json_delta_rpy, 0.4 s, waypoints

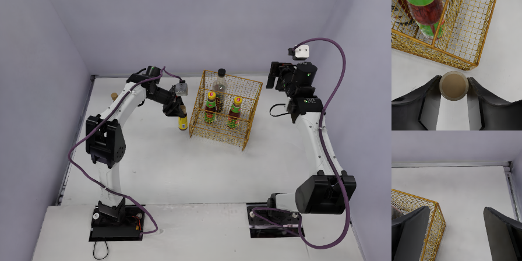R 437 -322 325, 96 -4 -28, -4 -100 1, 68. L 391 50 173, -4 -84 -54, -100 2 4, 29. Camera -168 2 950, 51 -1 -86, -1 -100 0

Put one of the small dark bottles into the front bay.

{"right": {"position": {"x": 0.1, "y": 0.1, "z": 0.1}}, "left": {"position": {"x": -1.5, "y": -2.9, "z": 5.5}, "rotation": {"roll": -1.6, "pitch": -0.3, "yaw": -0.6}, "grip": 0.00}}
